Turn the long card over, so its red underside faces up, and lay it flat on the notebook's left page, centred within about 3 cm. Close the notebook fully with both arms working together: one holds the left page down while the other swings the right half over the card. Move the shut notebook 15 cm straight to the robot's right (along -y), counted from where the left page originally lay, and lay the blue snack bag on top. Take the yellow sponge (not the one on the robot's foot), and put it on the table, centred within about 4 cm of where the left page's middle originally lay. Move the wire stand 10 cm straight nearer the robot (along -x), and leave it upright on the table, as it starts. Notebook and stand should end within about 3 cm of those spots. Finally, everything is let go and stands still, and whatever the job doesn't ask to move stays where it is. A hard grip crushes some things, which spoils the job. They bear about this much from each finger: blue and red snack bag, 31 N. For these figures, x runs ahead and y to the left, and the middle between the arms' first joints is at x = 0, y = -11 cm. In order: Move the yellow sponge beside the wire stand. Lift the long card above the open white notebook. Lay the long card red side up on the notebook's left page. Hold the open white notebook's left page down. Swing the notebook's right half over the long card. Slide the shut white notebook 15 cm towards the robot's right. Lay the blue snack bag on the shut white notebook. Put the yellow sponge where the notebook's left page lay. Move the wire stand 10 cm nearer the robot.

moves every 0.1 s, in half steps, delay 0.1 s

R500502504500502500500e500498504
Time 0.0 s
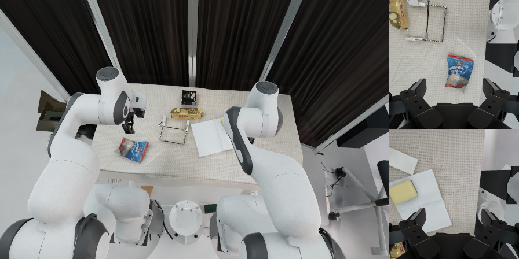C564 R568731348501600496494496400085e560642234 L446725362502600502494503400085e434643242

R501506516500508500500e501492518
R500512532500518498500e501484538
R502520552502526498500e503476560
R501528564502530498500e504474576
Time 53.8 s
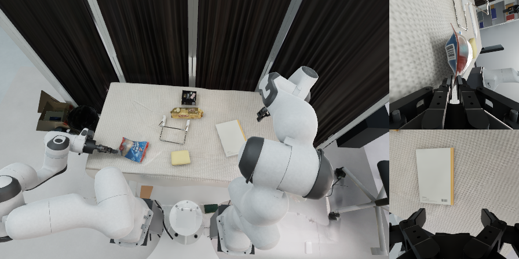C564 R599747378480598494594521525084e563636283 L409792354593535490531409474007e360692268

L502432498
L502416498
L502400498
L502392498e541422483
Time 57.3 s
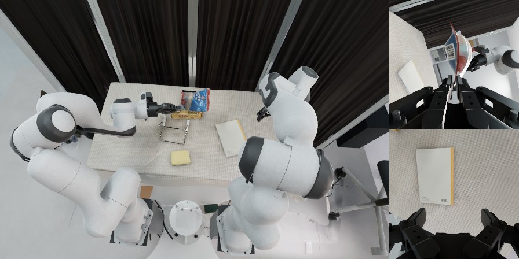C564 R599747378480598494594521525084e563636283 L499747395600501508503403475007e398659319

L613534489495488508500e585482535
L607534480495488510500e584482528
L598536472495488512500e582484520
L590538465497490514500e579484512
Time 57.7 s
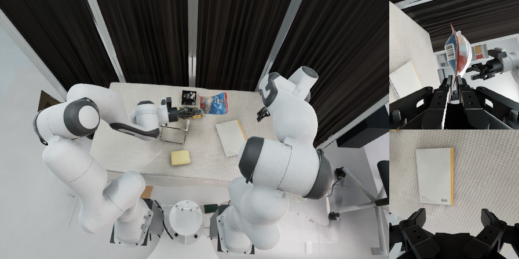C564 R599747378480598494594521525084e563636283 L522753392598508516511403480007e415655326

L583536459497492516500e577484506
L577536456497492516500e574486500
L566534451497492516500e570486495
L556532449497492514500e563488491
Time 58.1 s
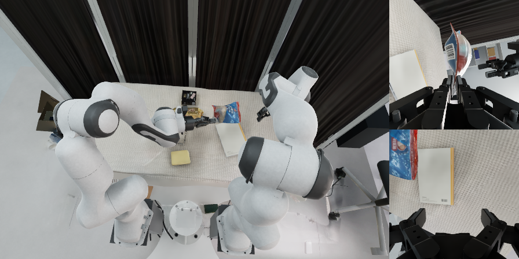C564 R599747378480598494594521525084e563636283 L540760383596519520523404483007e430652327

L548530450497494514500e555490488
L542526453499496512500e549490486
L537522455499496512500e543492485
L529520458499496512500e537492485
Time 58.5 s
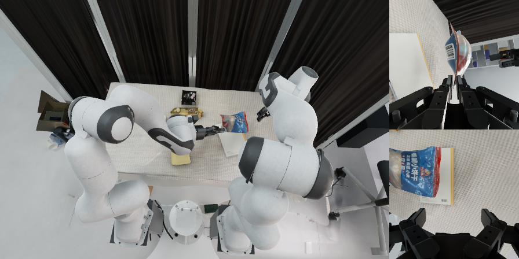C564 R599747378480598494594521525084e563636283 L550766372593528523532406486007e441650325

L521516464499496510500e529494486
L516512473498498506500e523494488
L509510481500498506500e515496493
L503508490e510498495
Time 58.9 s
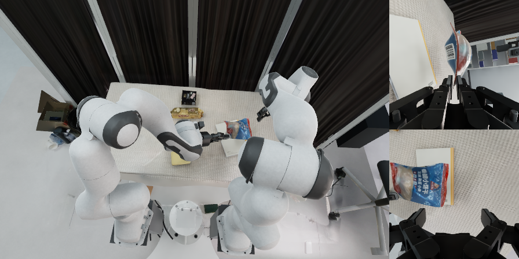C564 R599747378480598494594521525084e563636283 L555768365591534524537408488007e447649322

L500502498e504498498
hold
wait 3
L500528498
L500554500
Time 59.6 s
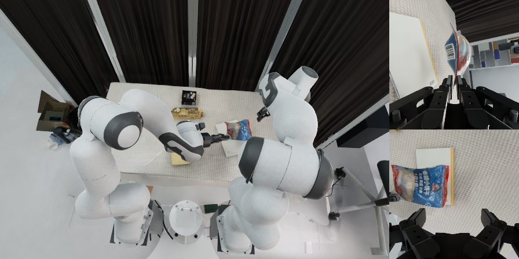C564 R599747378480598494594521525084e563636283 L555769364590535525539409487007e448649323

L502548500
L502538506
L502530502
L504540498
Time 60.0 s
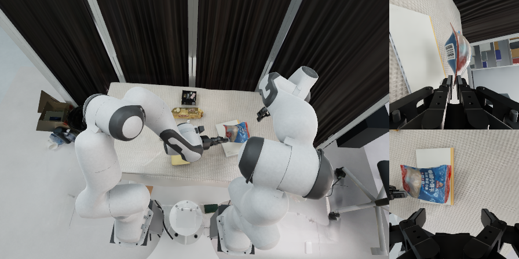C564 R599747378480598494594521525084e563636283 L555778364590535525539409487007e448655330

L504530502
L502520504
L504516500
L502522498
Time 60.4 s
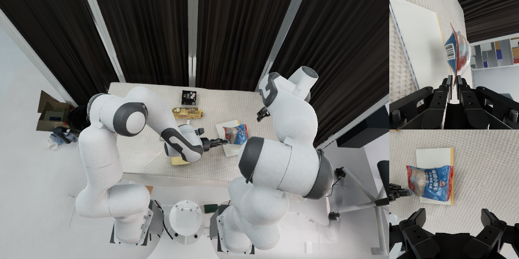C564 R599747378480598494594521525084e563636283 L555783364590535525539409488007e448659335

L502520500
L502518502
L504516500
L504518500
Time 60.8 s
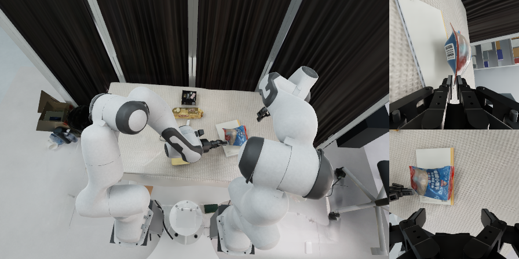C564 R599747378480598494594521525084e563636283 L555787364590535525539409488007e449662337

L502514500
L502508502
hold
hold
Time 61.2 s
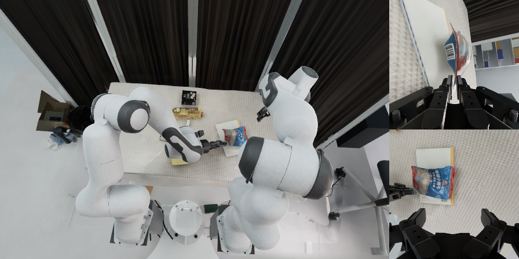C564 R599747378480598494594521525084e563636283 L555789364590535525539409487007e449664339

hold
hold
hold
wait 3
L498500498498500500528
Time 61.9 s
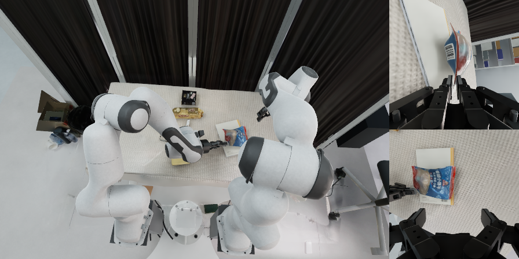C564 R599747378480598494594521525084e563636283 L555789364590535525539409487007e449664339

L496498498498500500528
L494498498500500500525
L494498498500500500517
L475490492500500500509
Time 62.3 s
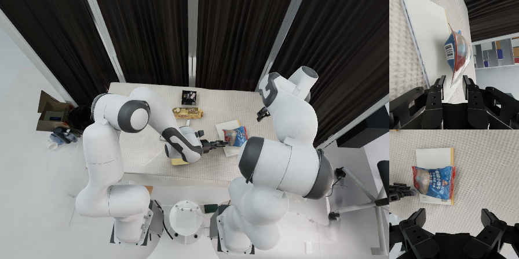C564 R599747378480598494594521525084e563636283 L555789364590535524539409488030e449663339

L455482487
L441474485500502500500
L445474484502502502500
L453476486507512511500
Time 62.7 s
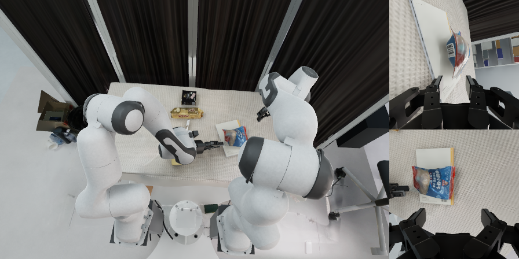C564 R599747378480598494594521525084e563636283 L546786362590536524539409487035e445658334

L457476483510522519500
L463478489510528525500
L467482491512526525500
L471488490512526525500
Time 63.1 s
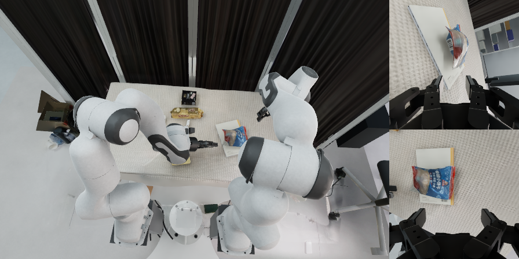C564 R599747378480598494594521525084e563636283 L538782359587547513548417473035e445649323

L469486490510526523500
L467486493510526525500
L465486491512526525500
L465488489512526525500
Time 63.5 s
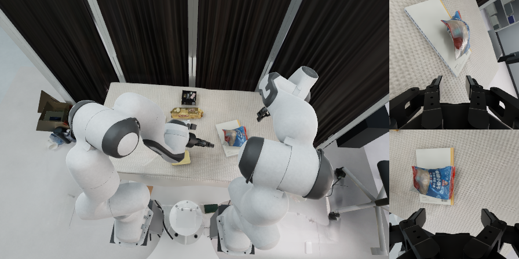C564 R599747378480598494594521525084e563636283 L532779358579561502555429455035e447644313

L465490489510526525500
L461494491510526525500
L461494491512526525500
L459496489512526525500
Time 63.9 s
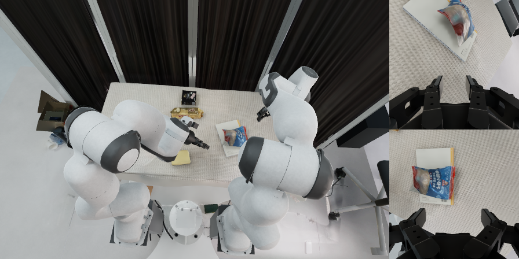C564 R599747378480598494594521525084e563636283 L525777356567574493555444438035e449640303

L459496487512526527500
L457500487512526527500
L455502489512524527500
L455504489512524525500
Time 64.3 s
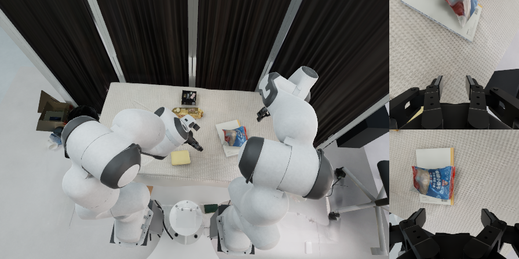C564 R599747378480598494594521525084e563636283 L517777354550586489550460423035e451638294

L453504490514526525500
L451504488514526525500
L449508488512524527500
L449508490512524527500
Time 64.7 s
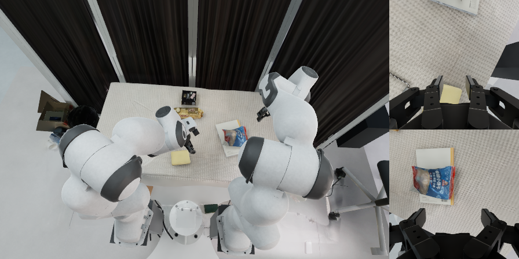C564 R599747378480598494594521525084e563636283 L508778351532594489539476411035e452637286

L449508492514524525500
L467504495509514515500
L471506494507512513500
L470506496507516515500
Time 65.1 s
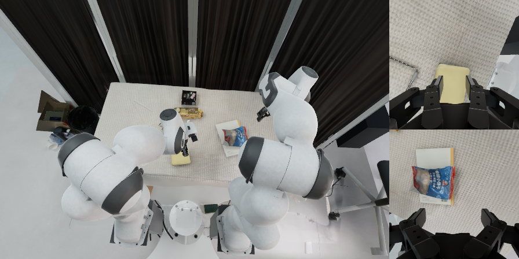C564 R599747378480598494594521525084e563636283 L501779350517598493527488405035e454636280

L463506495509514517500
L480502496507506510500
L486502497505506508500
L482504499505508508500
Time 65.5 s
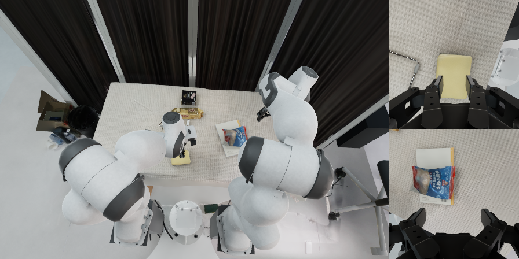C564 R599747378480598494594521525084e563636283 L496780349508600496519494402035e455637277

L478504498505508510500
L480502498507506508500
L482502497505508508500
L482502497505508508500
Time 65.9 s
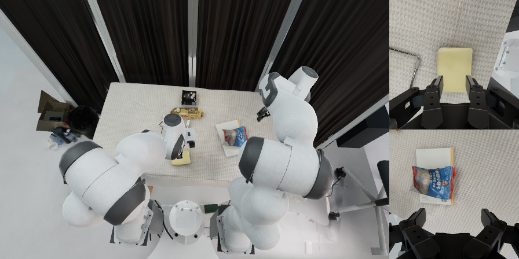C564 R599747378480598494594521525084e563636283 L493780348503600498513498401035e456637275

L486502499504504506500
L492500501
hold
hold
